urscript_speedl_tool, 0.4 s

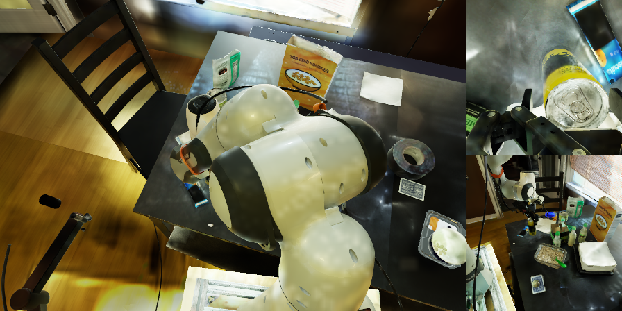R -80 918 435, 0 100 0, -100 0 3, 81. Camera 1035, 0 89 46, 100 0 0

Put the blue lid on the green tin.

speedl(in_tool([-0.010, 0.004, -0.047, -0.01, 0.00, 0.00]), a=5)
rq_move(21)
